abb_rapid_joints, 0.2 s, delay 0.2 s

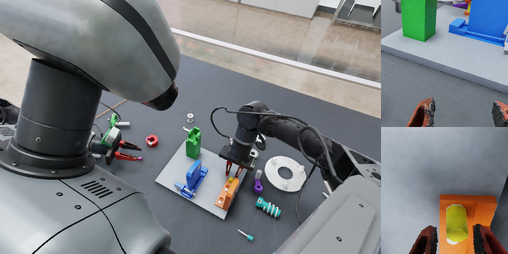R joints 23 154 -81 -5 -89 73, 378 -134 57, -25 0 -97, 2 -100 0, 21. L joints 15 114 -66 59 -24 -12, 287 184 55, 36 -91 -18, -92 -38 8, 33. Camera 4 -197 696, 57 33 -76, 50 -87 0
T_ROB_R: MoveAbsJ [23.3,154.1,-80.5,-4.5,-89.4,73.2], vmax, fine, tool0;
T_ROB_R: g_MoveTo 20.7;
T_ROB_L: MoveAbsJ [15.5,114.2,-66.0,59.1,-23.8,-11.9], vmax, fine, tool0;
T_ROB_L: g_MoveTo 33.4;

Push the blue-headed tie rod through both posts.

T_ROB_R: MoveAbsJ [26.5,149.8,-67.0,-13.6,-88.0,65.2], vmax, fine, tool0;
T_ROB_R: g_MoveTo 20.5;
T_ROB_L: MoveAbsJ [22.7,100.8,-71.2,63.2,-38.4,-14.9], vmax, fine, tool0;
T_ROB_L: g_MoveTo 34.3;
